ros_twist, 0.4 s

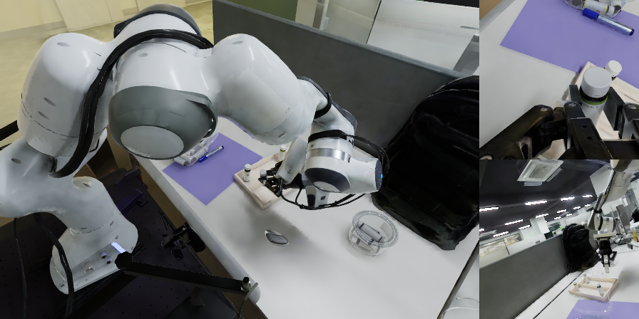R 463 -153 138, -18 80 -57, 91 35 21, 23. Camera 43 -510 753, 47 54 -70, 75 -66 0

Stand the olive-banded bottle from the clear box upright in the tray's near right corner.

twist: {linear: {x: 0.002, y: 0.001, z: -0.069}, angular: {x: 0.00, y: 0.15, z: -0.05}}
gripper: {position: 0.000}
